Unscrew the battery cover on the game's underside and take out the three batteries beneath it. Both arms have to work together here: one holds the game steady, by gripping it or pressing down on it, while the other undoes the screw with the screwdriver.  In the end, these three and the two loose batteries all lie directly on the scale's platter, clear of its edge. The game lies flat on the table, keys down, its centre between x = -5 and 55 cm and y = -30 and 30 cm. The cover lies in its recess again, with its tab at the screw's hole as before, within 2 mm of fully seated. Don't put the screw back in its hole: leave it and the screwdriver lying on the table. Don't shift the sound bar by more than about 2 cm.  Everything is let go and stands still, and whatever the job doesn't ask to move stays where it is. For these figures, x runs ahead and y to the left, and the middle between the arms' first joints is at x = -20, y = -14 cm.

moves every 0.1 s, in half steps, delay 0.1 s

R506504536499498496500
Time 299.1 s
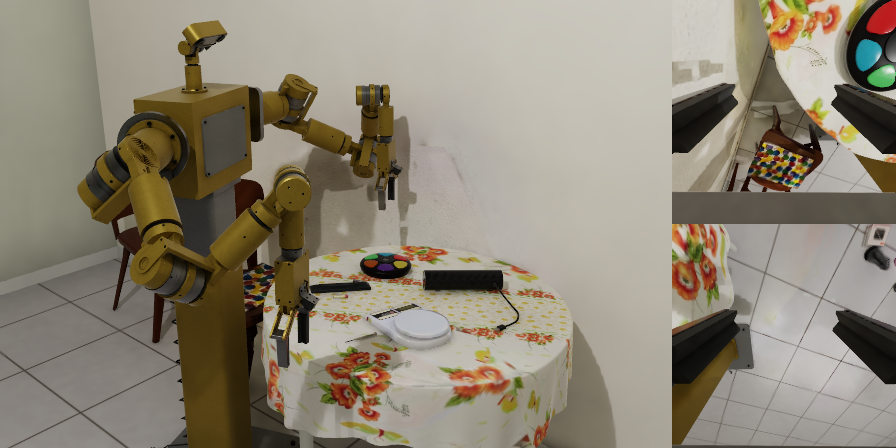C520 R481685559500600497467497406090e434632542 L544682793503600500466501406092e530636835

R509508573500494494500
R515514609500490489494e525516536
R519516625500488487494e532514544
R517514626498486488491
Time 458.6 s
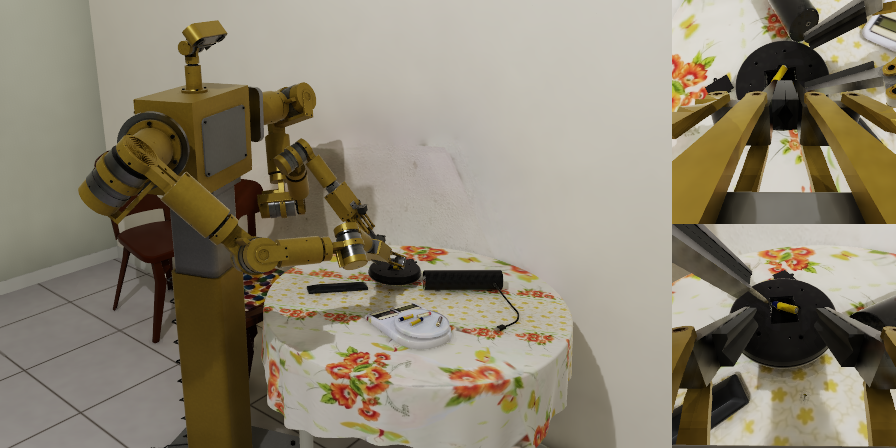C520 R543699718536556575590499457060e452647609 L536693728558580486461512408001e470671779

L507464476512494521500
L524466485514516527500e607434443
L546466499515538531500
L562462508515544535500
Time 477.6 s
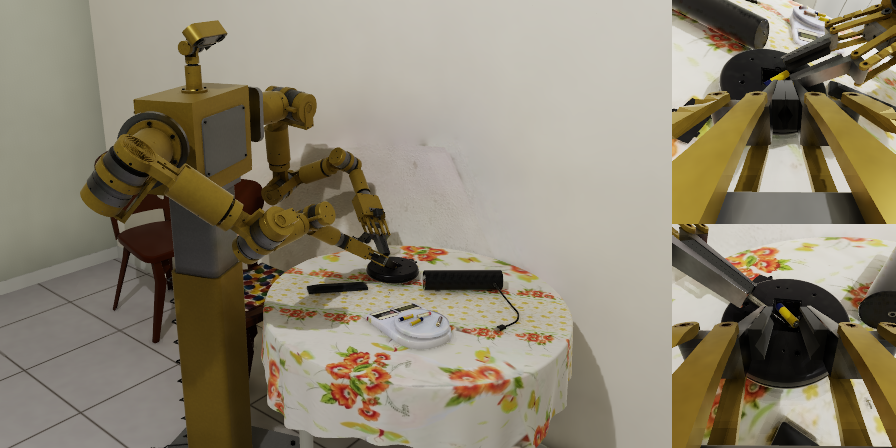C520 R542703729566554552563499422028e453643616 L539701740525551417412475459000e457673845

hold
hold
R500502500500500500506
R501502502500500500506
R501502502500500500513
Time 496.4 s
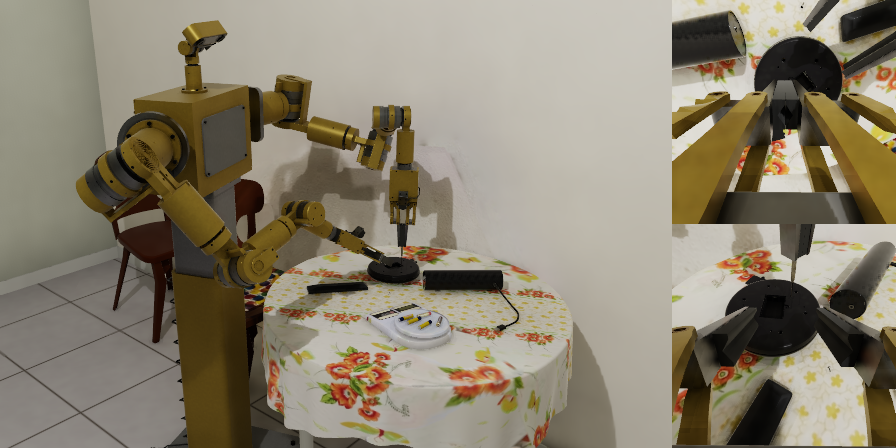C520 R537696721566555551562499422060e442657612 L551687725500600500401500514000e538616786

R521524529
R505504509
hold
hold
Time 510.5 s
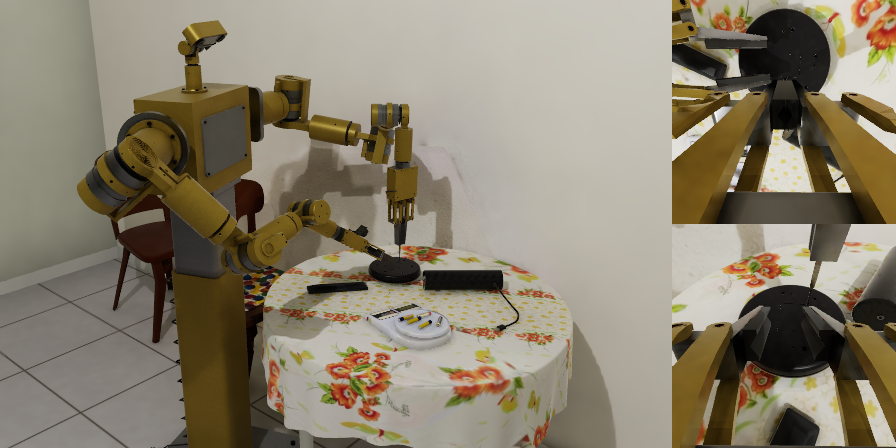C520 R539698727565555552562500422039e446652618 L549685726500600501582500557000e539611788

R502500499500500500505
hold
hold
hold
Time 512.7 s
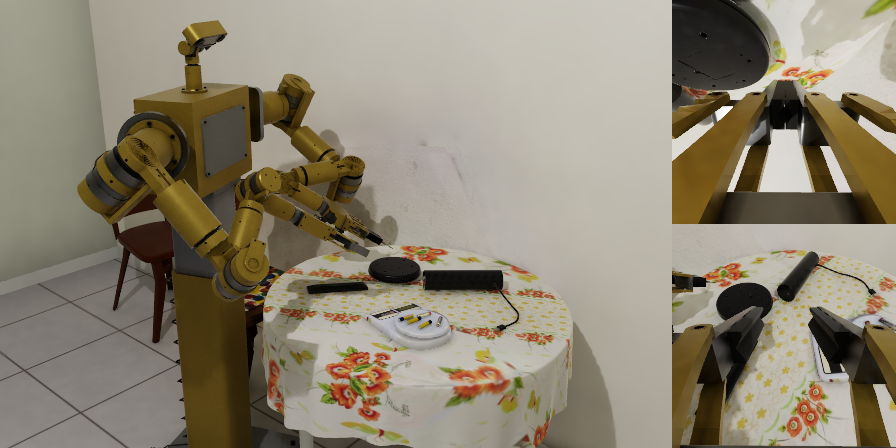C520 R519673683574555539547500412048e446652586 L535694751575556536465487593001e512640763

R503498497 L483548523496462465500e430522459
L487546524499476479500e456508473
L494540519500492489500
Re517474488 L496532514
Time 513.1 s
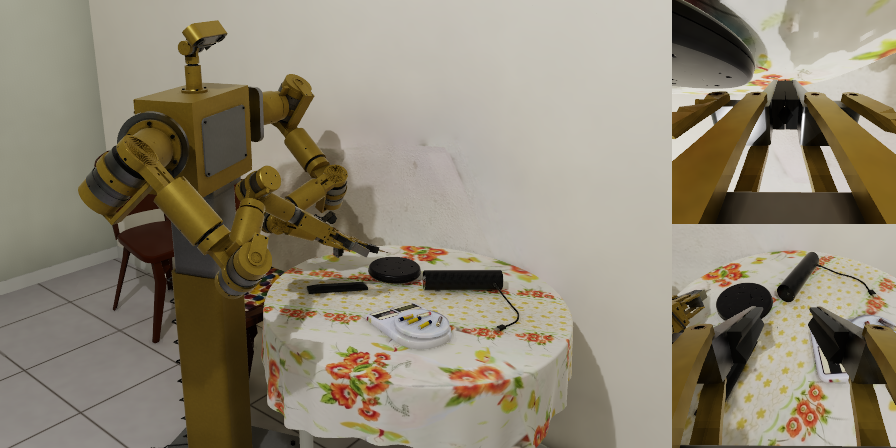C520 R519673683574555539547499412048e448649585 L533704755575541552444499583001e500645757

Re521472486 L498524505
R502496499 L500512500500500500520e500492494
L500502500500500500520e504490492
L502496499500500500516
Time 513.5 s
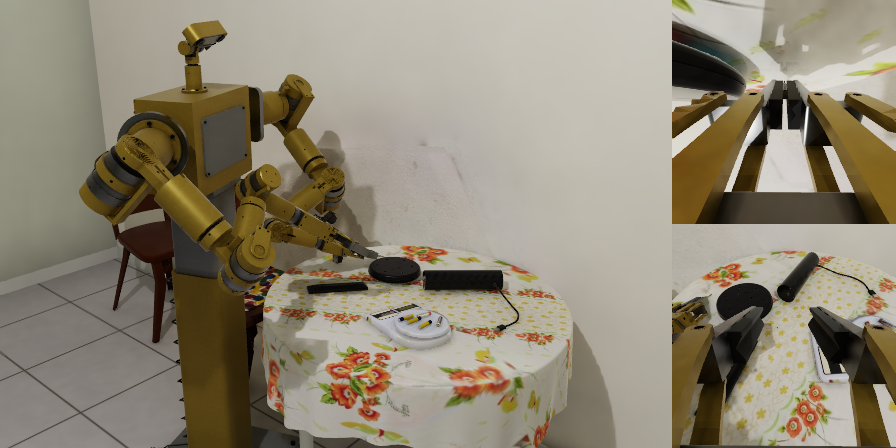C520 R519673683574555539547499412048e450647584 L532708757575540552443500582010e499646757

hold
hold
hold
hold
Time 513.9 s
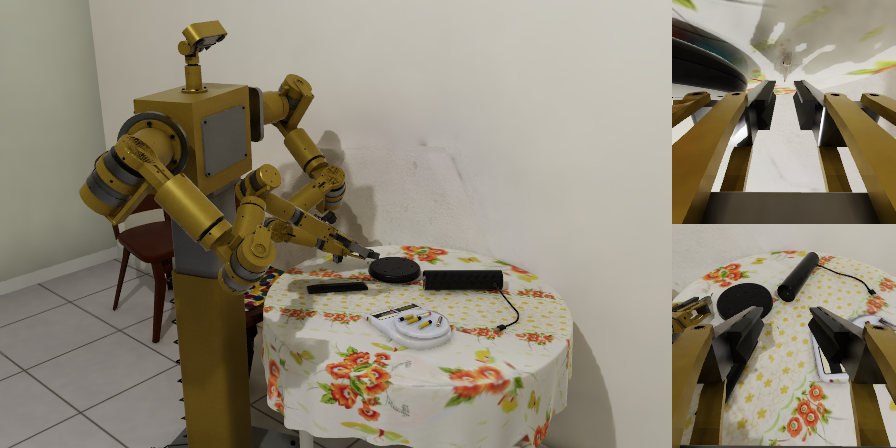C520 R519673683574555539547499412048e450647583 L532708757575540552443500582019e499646756

hold
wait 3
L491470493
L482440485
L478418480498500501518
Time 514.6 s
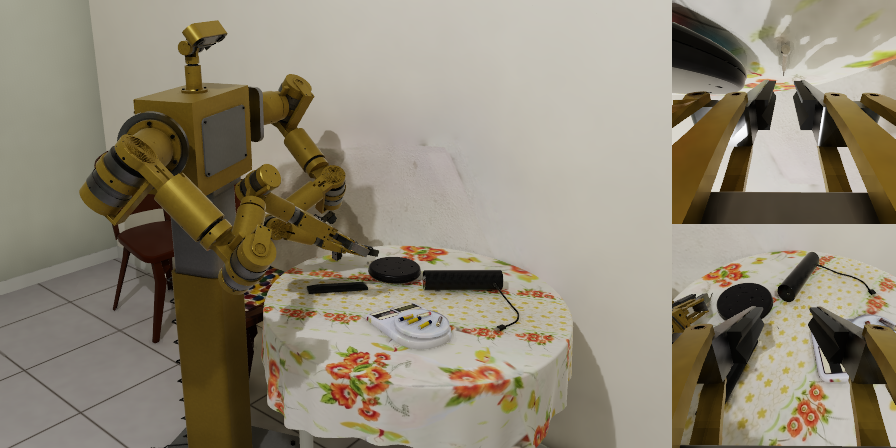C520 R519673683574555539547500412048e450646583 L531703756575540553443499582019e499644755

L476404481498500501518e511446466
L484416484498502501525e514434463
L494424483499504498515
L499458490500502500509
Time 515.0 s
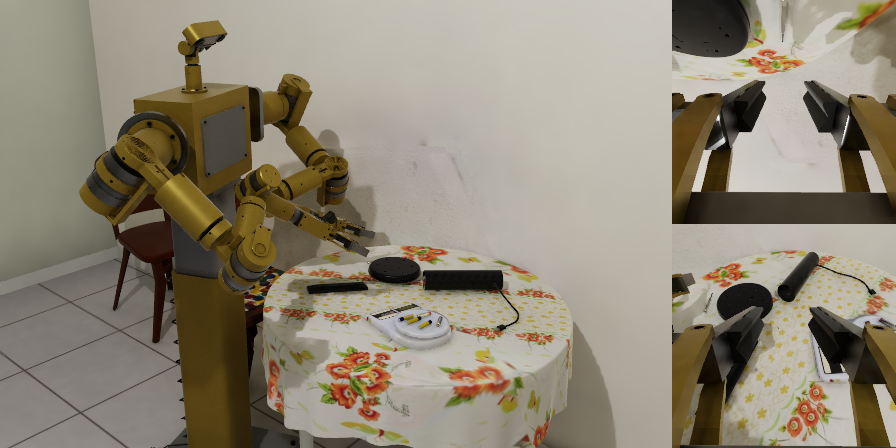C520 R519673683574555539547500412048e450646583 L527686754575540553443500582045e501635750

L500486494e503480490
Le501490496
hold
hold
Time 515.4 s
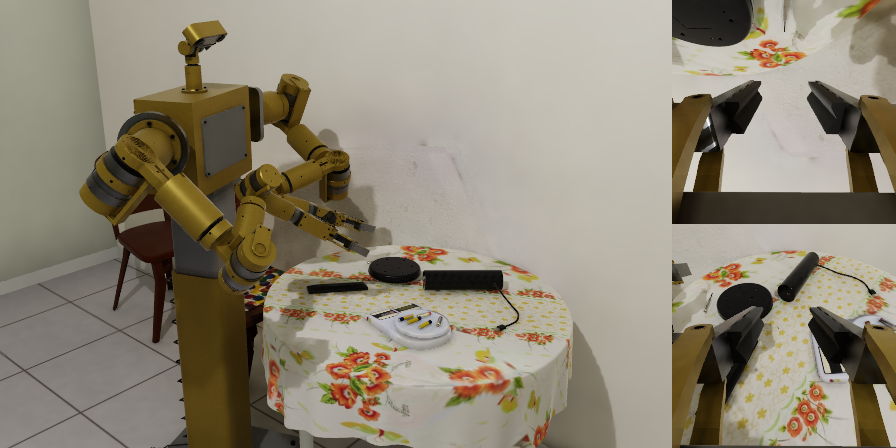C520 R519673683574555539547500412048e450646583 L527682753575541552443500582049e502631748

hold
hold
hold
hold
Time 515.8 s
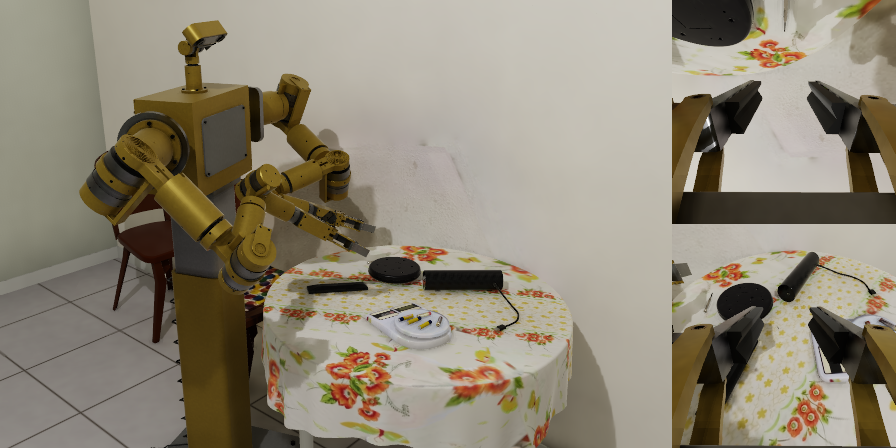C520 R519673683574555539547500412048e450646583 L527682753575541552443500582049e502631748

hold
hold
hold
hold
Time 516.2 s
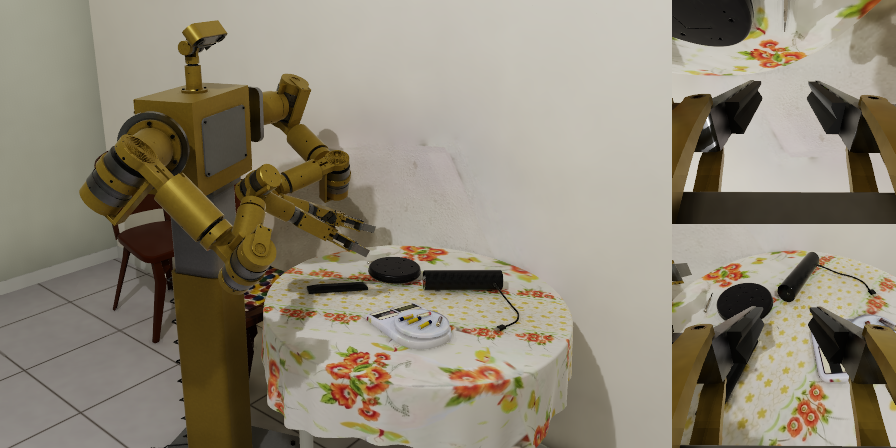C520 R519673683574555539547500412048e450646583 L527682753575541552443500582049e502631748

hold
hold
hold
hold
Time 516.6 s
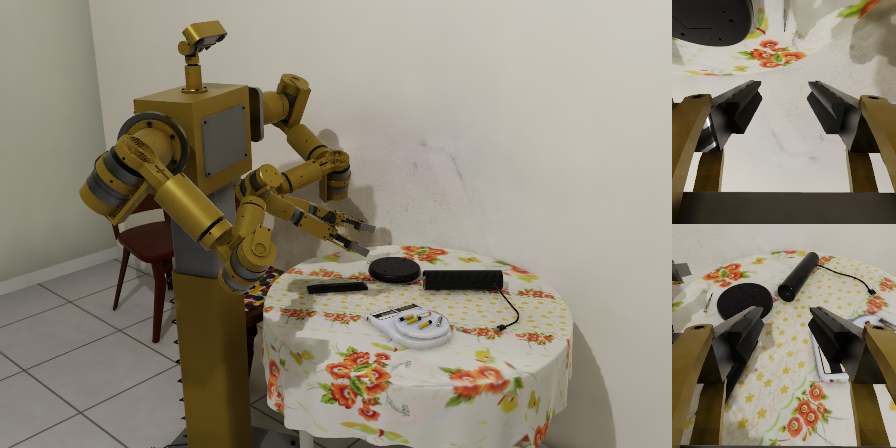C520 R519673683574555539547500412048e450646583 L527682753575541552443500582049e502631748

done
